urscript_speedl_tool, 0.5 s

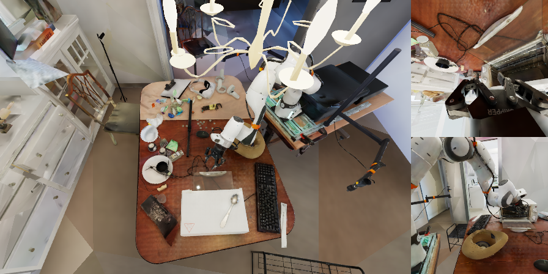R 25 1003 445, -48 74 -48, 72 2 -69, 58. Camera 1195, 0 84 55, 100 0 0

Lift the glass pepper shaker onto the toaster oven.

speedl(in_tool([0.029, -0.103, 0.023, 0.05, 0.00, 0.05]), a=5)
rq_move(90)
